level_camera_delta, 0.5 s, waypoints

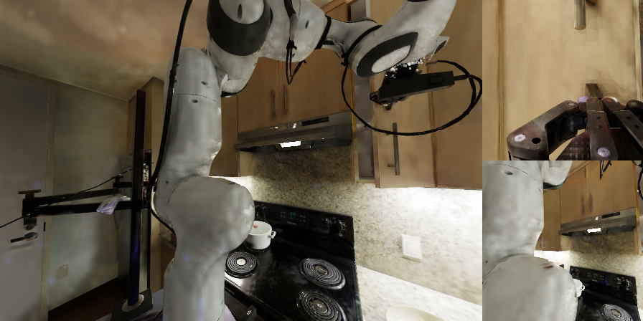R 584 -224 522, 54 39 75, -81 -2 59, 0. Camera 685, 0 -4 100, 100 2 0

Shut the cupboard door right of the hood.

R501510602497509500501
